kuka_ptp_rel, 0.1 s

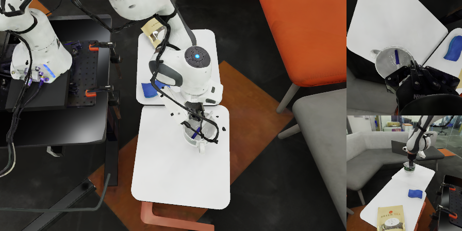R joints -22 35 -2 -124 4 160 -54, 502 -223 116, 0 0 -100, -43 90 0, 6. Camera 400 -722 1098, 3 45 -89, 100 -7 0

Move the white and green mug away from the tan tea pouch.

PTP_REL {A1 -0.11, A2 0.01, A3 0.06, A4 0.02, A5 -0.10, A6 -0.01, A7 0.03}
GRIP(0.0)
